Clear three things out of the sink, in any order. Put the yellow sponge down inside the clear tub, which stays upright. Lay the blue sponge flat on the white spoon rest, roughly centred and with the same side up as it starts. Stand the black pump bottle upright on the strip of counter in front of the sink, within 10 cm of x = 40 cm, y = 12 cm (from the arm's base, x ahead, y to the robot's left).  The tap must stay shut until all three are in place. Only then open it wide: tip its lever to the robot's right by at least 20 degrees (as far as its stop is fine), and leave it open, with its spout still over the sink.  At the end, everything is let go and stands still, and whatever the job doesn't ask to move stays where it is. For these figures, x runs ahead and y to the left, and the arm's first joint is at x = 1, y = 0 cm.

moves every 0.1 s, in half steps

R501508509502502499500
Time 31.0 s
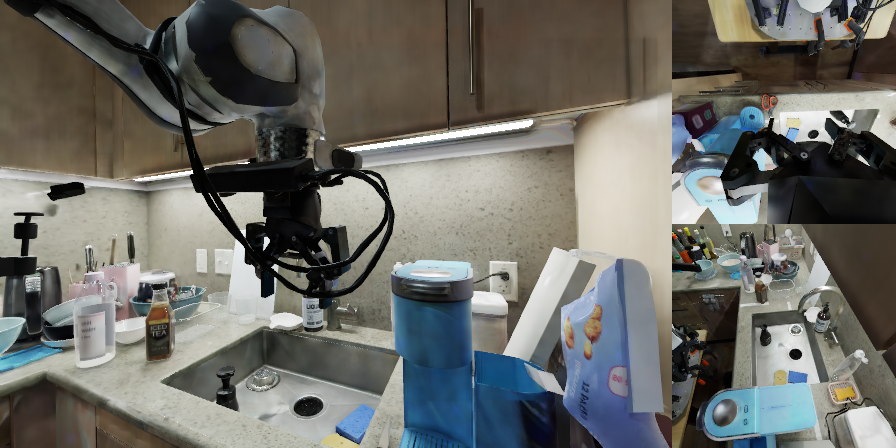C501 R485531335499600508411495545088e413444237

R503516519503504498500
R508544550506508498500
R512570578508512497500
R512598608508512497500
R514616626506514498500
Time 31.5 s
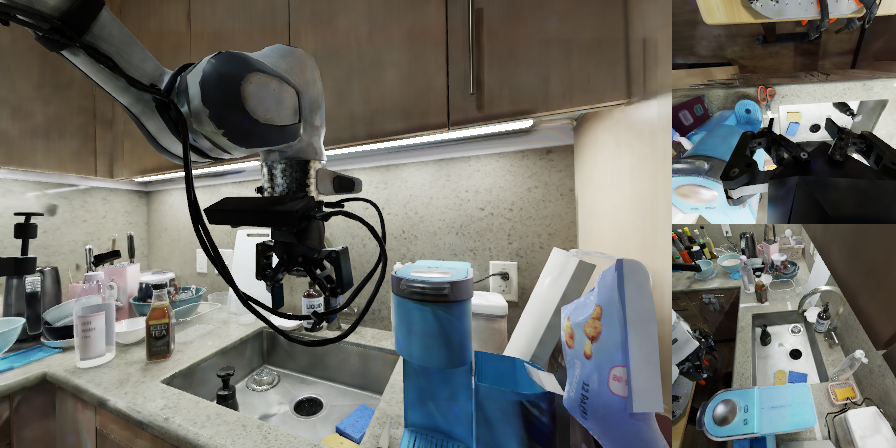C501 R487540346502599514412495548088e419440245

R514628638504514500500
R518632643504514500500
R521634645505514497500
R526632649506514494500
R529634650507516493500
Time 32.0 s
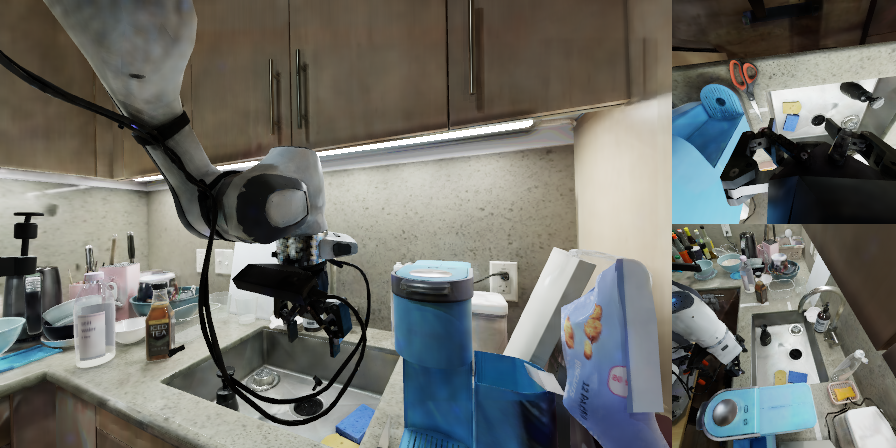C501 R489563369506598520415495553088e434435275

R530636652509516492500
R534640649509516492500
R537644647510516489500
R544648643511516488500
R550650641513516487500
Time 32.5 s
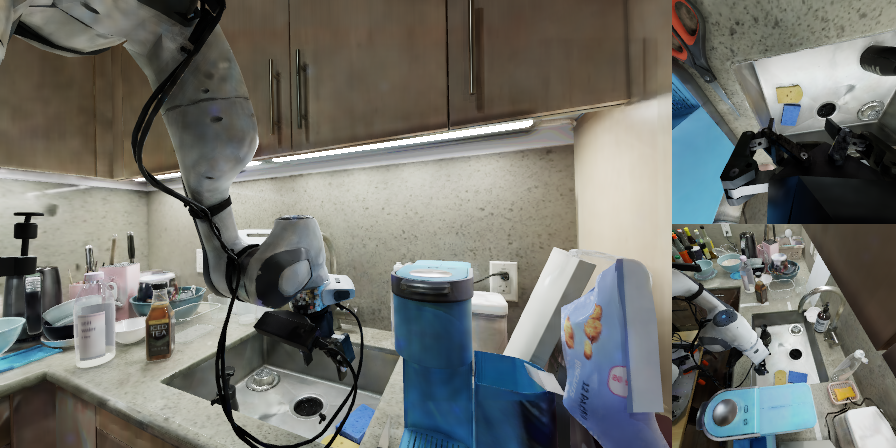C501 R494587392515596525419497559088e445445310

R556652635515516486500
R561652629516518485500
R561638615516516485500
R560624602516514488500
R555600583514512489500
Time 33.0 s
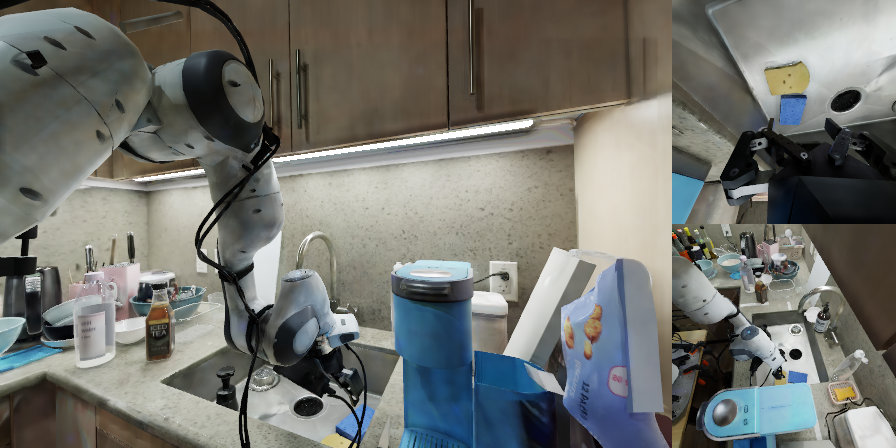C501 R502612410524592531424499565088e451467335

R552580571512510490500
R543556556511508491500
R538540545510508494500
R528522532507506496500
R520508523505506497500
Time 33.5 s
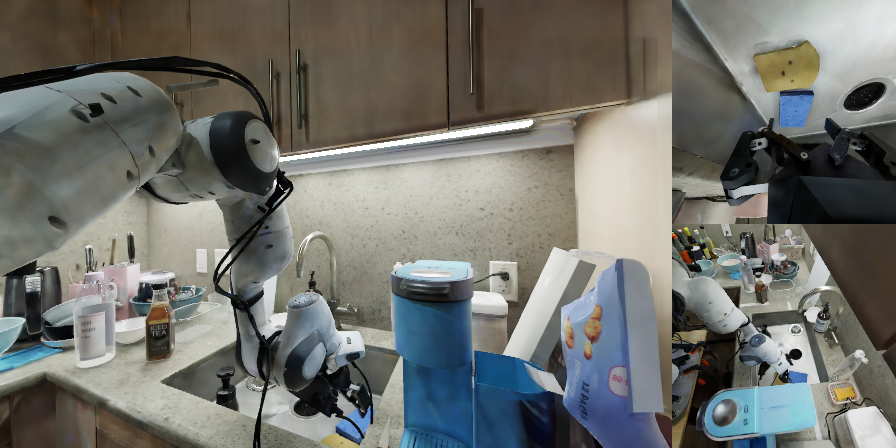C501 R507622417528590534425499567088e453479343

R515500516505504497500
R513496513503504498500
R509496511503504498500
R511498510
R507500507
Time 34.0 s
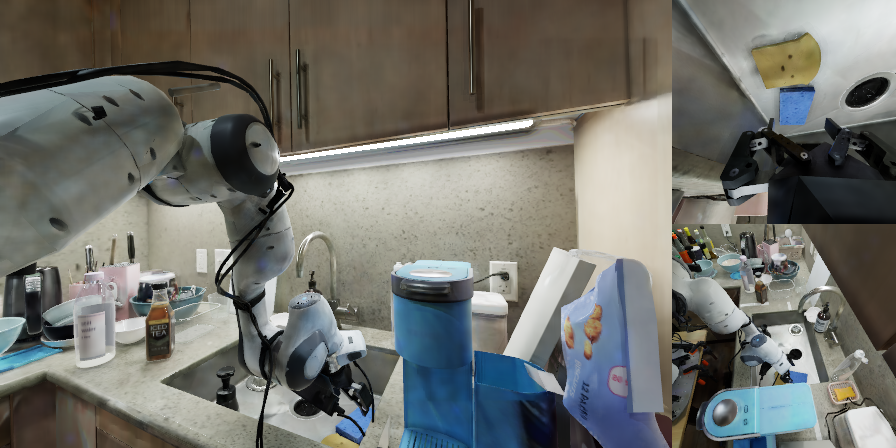C501 R509622418529589534426498567088e453480343

R504502507
R502502503
hold
hold
hold
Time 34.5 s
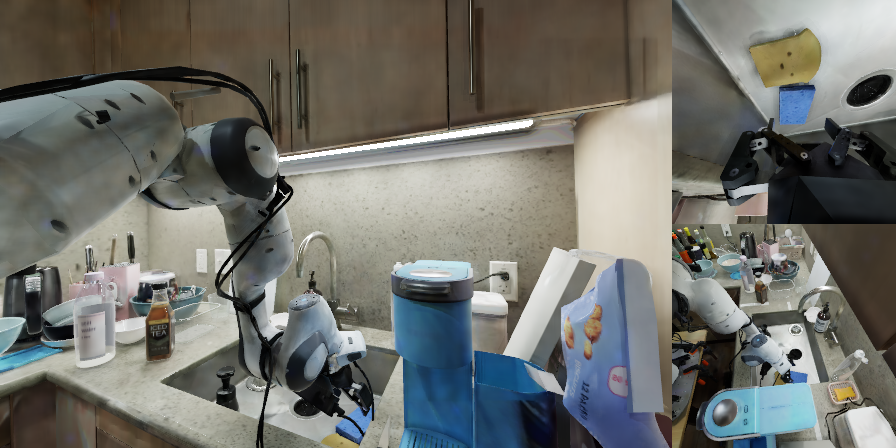C501 R509622419530589535427498568088e453482344

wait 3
R502512503
R507526507
R513548513
R519566519
R520572520
R523572521
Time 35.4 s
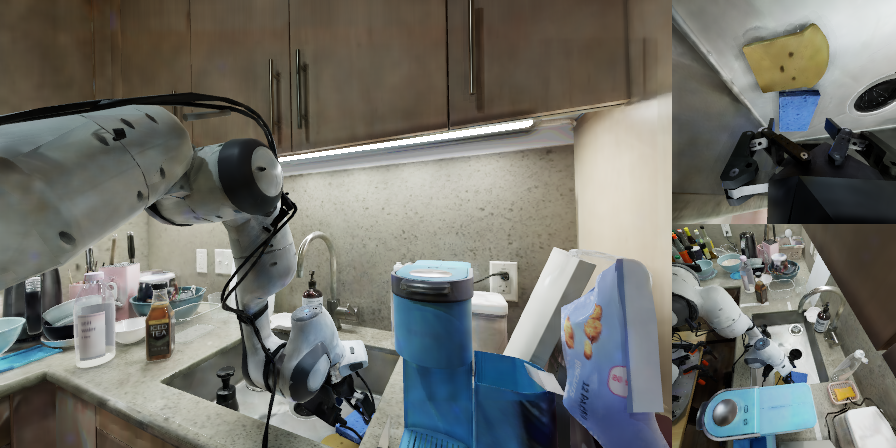C501 R510630420530589534427499568088e454488346

R519560519
R518546517
R511530514
R510518512
R506510510
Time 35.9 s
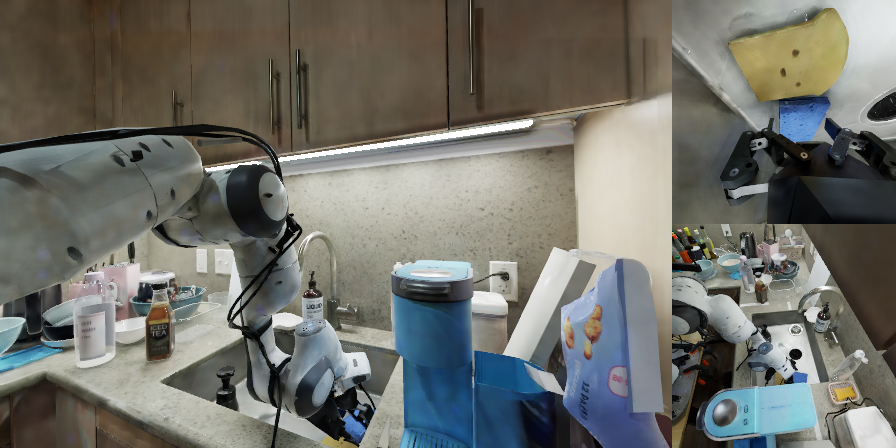C501 R512637422531589534427500568088e455496348

R504504507
R505502504
R504502502
R503502501
hold
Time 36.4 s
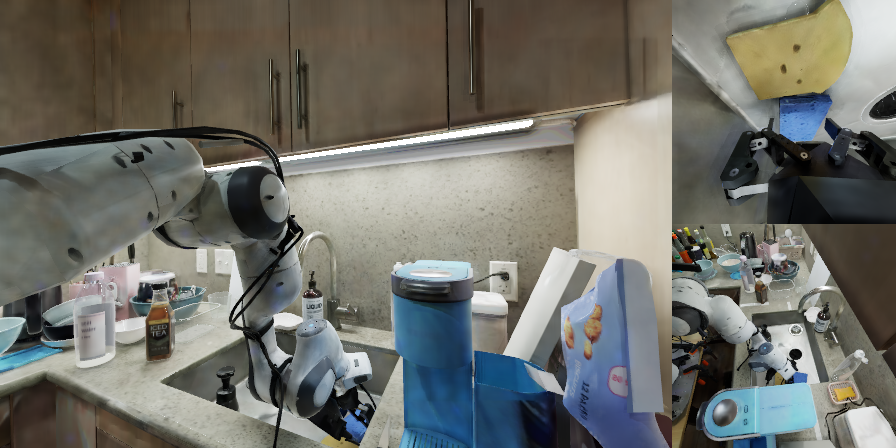C501 R513637422531589534427499569088e456497348

hold
R497502502
R497502502
hold
hold
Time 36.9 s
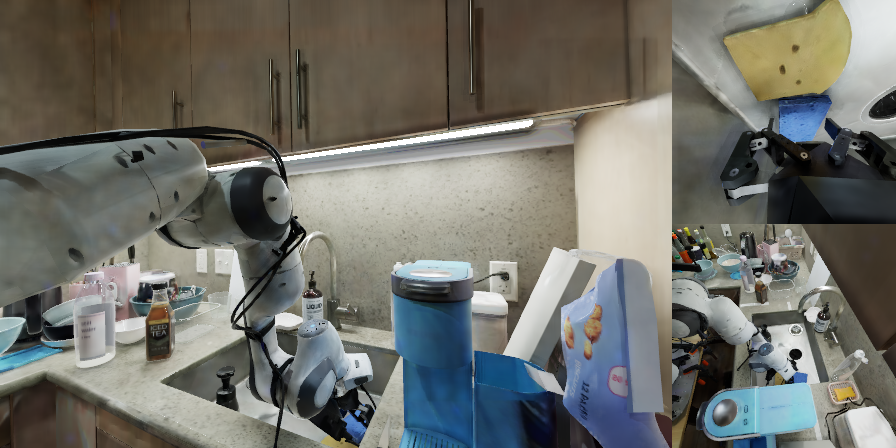C501 R513638423530589535427498568088e457497348

hold
hold
hold
R502500499500500500460
R502500499500500500460
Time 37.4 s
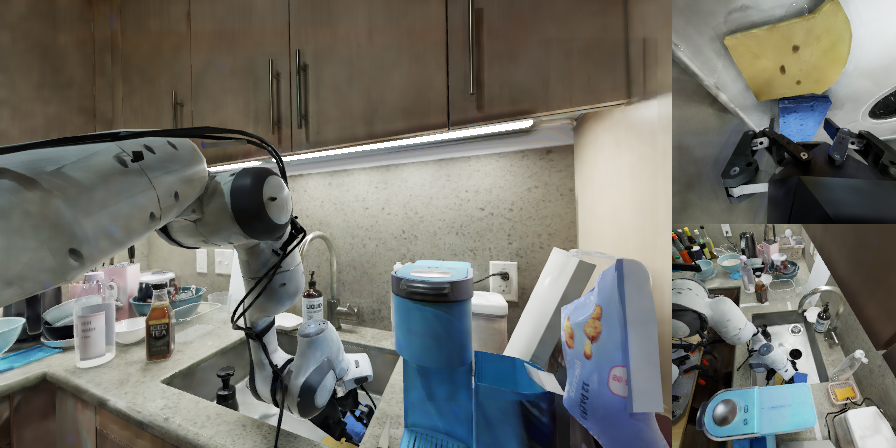C501 R513638423530589535427498568080e457497348

R500500500500500500460
R500500500500500500460
R499500498500500500460
R499500498500500500460
R499500498500500500460
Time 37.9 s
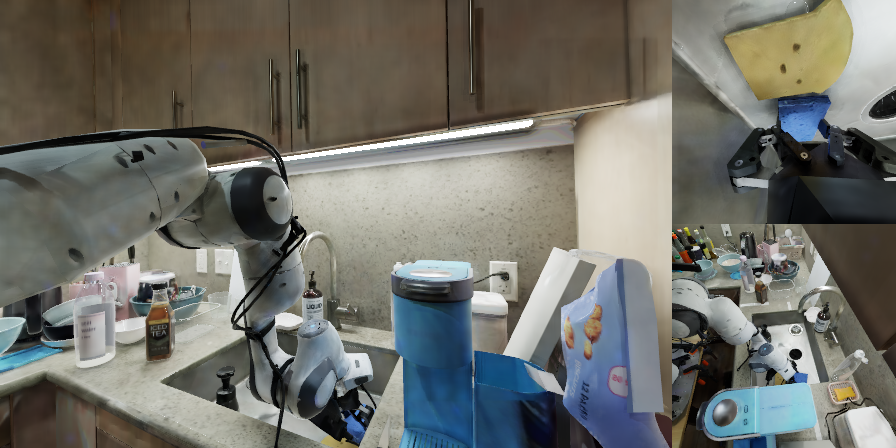C501 R513638423530589535427498568066e457496348

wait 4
R499486498
R499472498
R494444502
R490416504499502498490
R459388514
R427370520498504497490
R389368526499506498490
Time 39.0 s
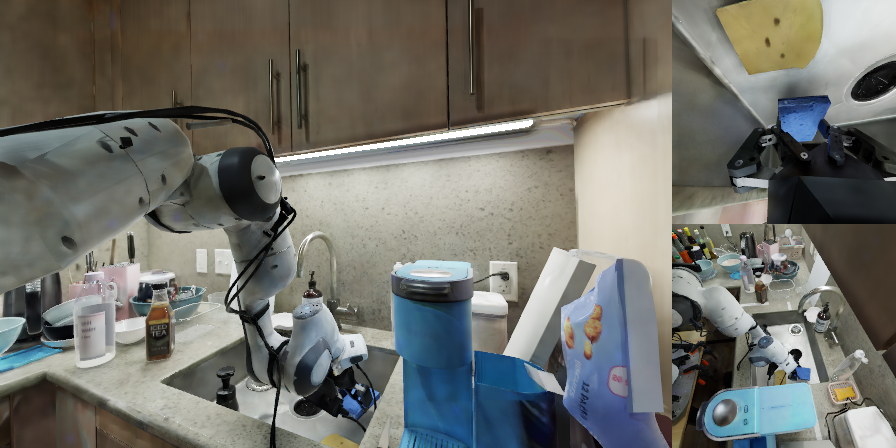C501 R510625429532587538426498567066e450489347

R363370531500508500490
R350378529502508503490
R352382525502510503490
R360388525505510504490
R365390527505510504490
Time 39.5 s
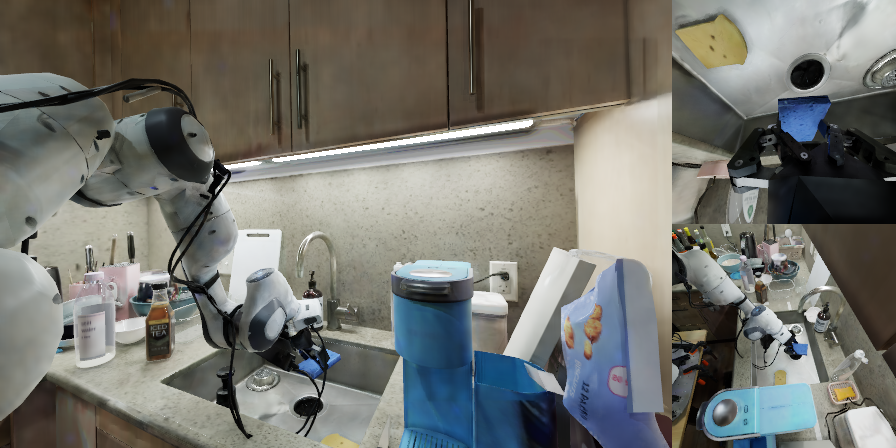C501 R482605441533584543425496566066e425477345

R367392533506508506490
R368394539506508506490
R372398553506508506490
R375402568504508507490
R388414593503506508490
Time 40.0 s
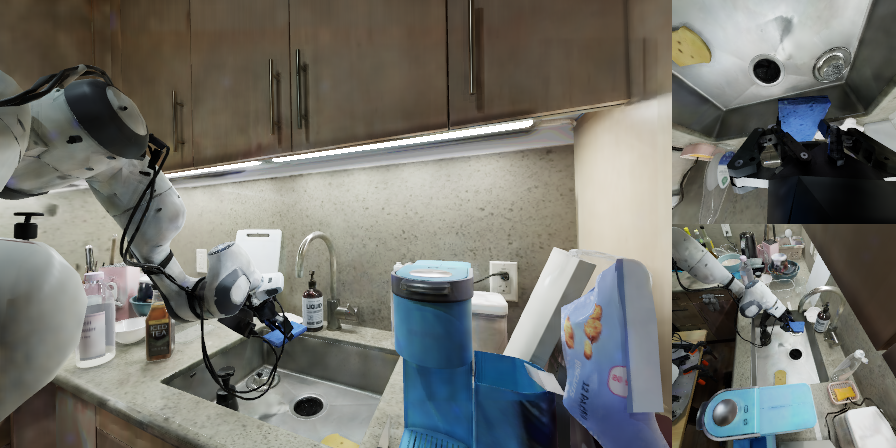C501 R456587453532582547424493565066e405473338

R405428615500506507490
R437452635496504505490
R465474650494504502490
R492496647491502501490
R509512641491502501490
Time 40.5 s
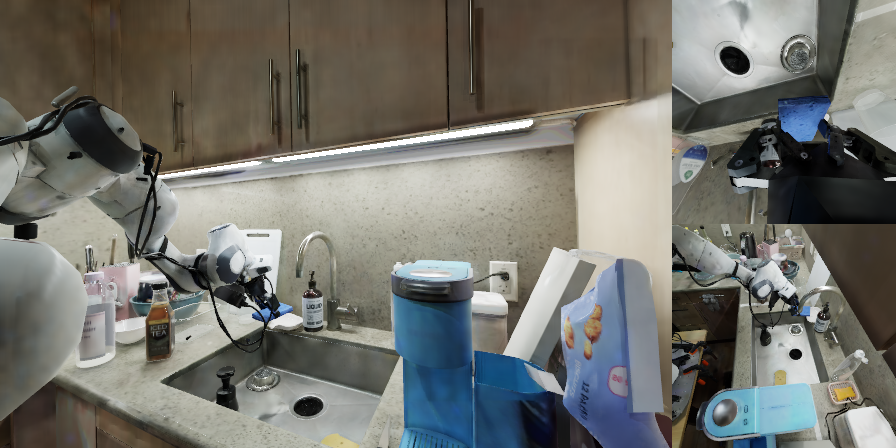C501 R445580474529585544423493564066e403481342

R518518621493502500490
R517518605494502502490
R511514588
R504508573
R498502560
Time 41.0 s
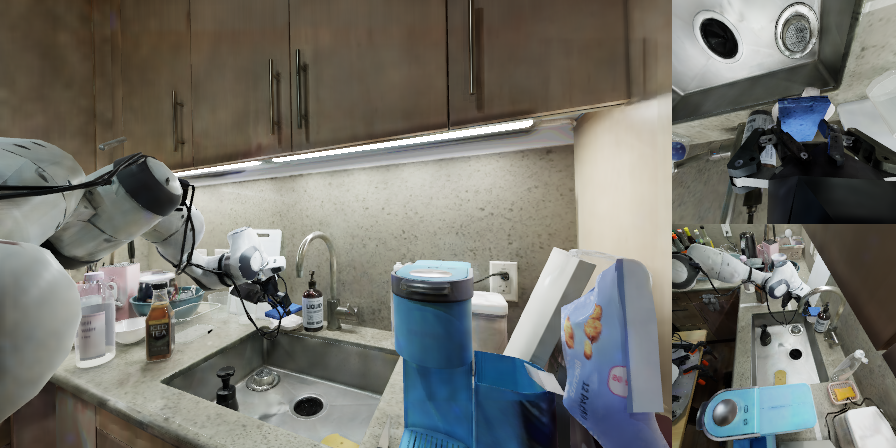C501 R451584489529586542423495563066e412497351

R495498551498502504490
R493494540
R490492533
R487490525
R482488516
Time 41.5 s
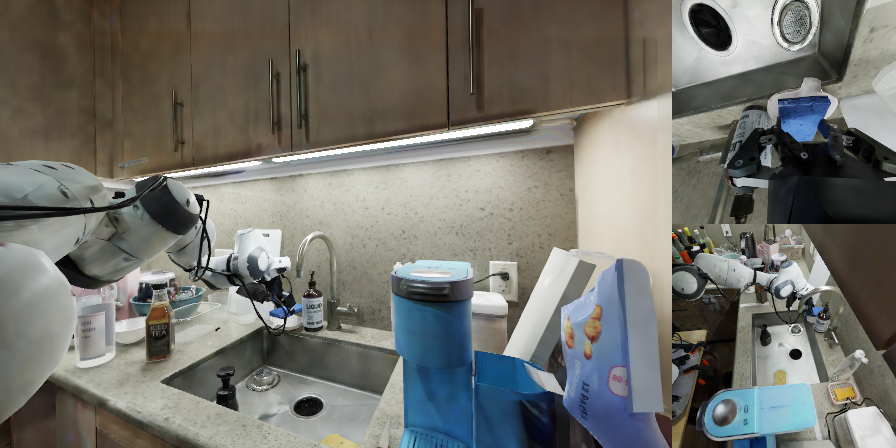C501 R453586494528587541422495563066e418504353

R479488511
R479488508
R480486506
R484488505
R492492503
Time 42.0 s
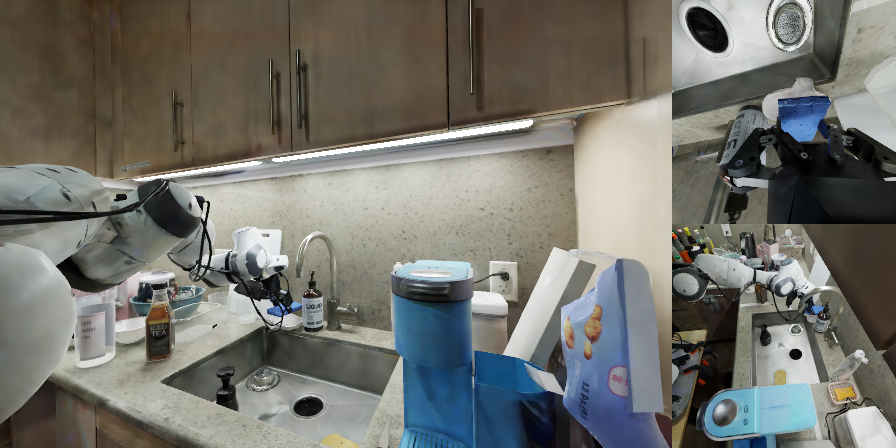C501 R450584495527587541423494564066e418505353

hold
hold
R504502500
hold
hold
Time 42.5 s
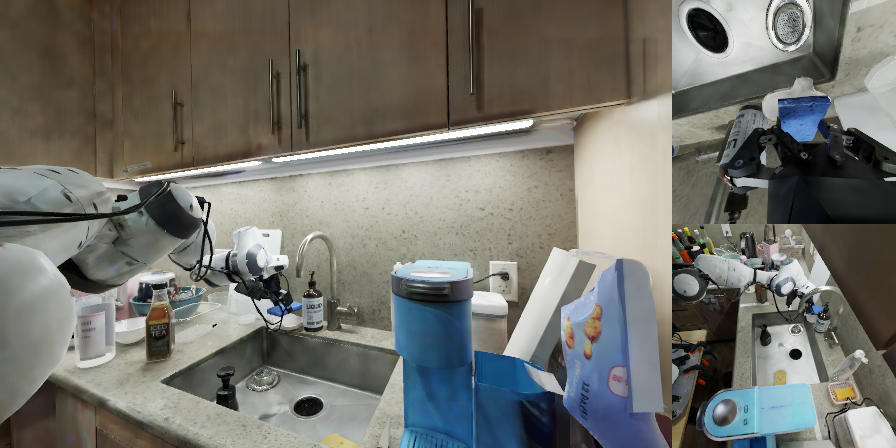C501 R451584496527587541424494564066e419506354

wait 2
R501510502
R502520503
R503532505
R504540507
R503536505
R502530506
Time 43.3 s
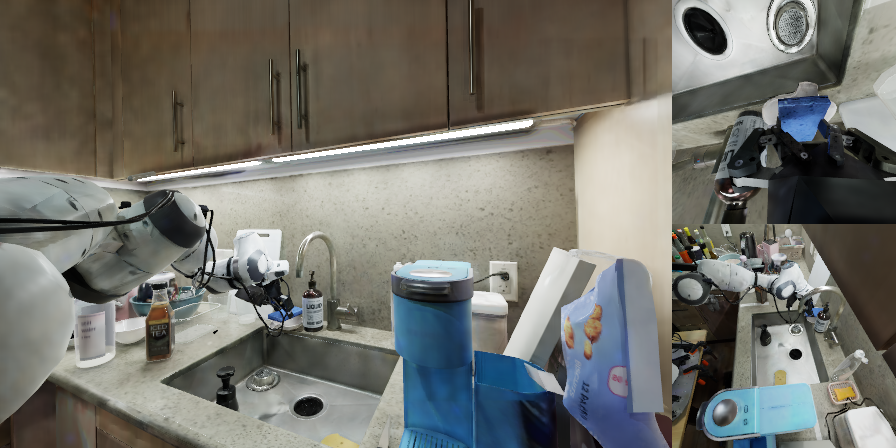C501 R451590496528587540424495564066e420510354

R499518506
R497510507
R497504507
R496500505
R498500504
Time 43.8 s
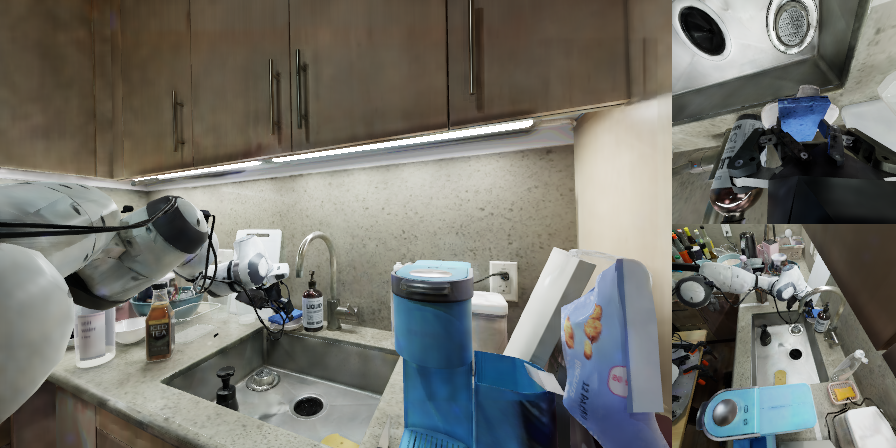C501 R451592496528587540424495564066e421512354

hold
hold
hold
hold
hold
